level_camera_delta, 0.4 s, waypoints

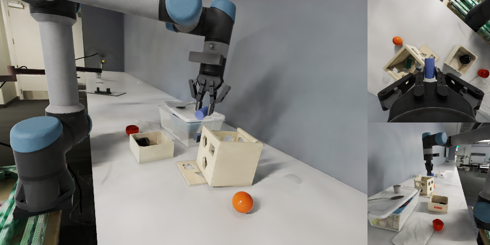R 77 142 607, -8 99 -9, -88 -3 48, 28. Camera 356, 2 30 95, 100 -8 0

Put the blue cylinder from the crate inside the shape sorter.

R609509465502524492472
